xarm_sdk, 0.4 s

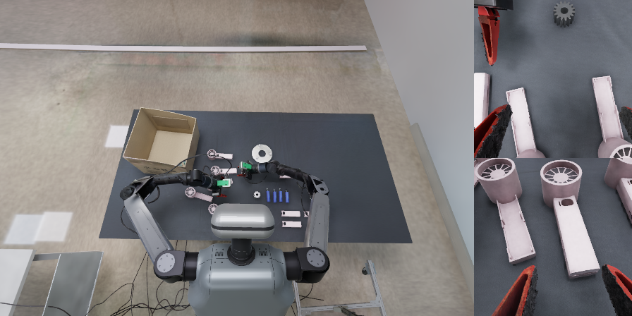R 481 -10 64, 8 82 -57, 99 -10 -1, 49. L 354 74 152, 0 -57 -82, -100 1 -1, 81. Camera 73 28 1246, 39 -2 -92, -1 -100 2
right.set_servo_cartesian([481.0, -9.5, 63.5, -178.5, -55.3, 82.8])
right.set_gripper_position(434)
left.set_servo_cartesian([353.8, 74.5, 152.1, -179.6, -35.1, -90.7])
left.set_gripper_position(710)

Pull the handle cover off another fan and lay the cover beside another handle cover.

right.set_servo_cartesian([500.0, 33.5, 63.4, -179.5, -56.1, 91.9])
right.set_gripper_position(439)
left.set_servo_cartesian([350.8, 72.5, 152.1, -179.6, -35.0, -91.1])
left.set_gripper_position(718)
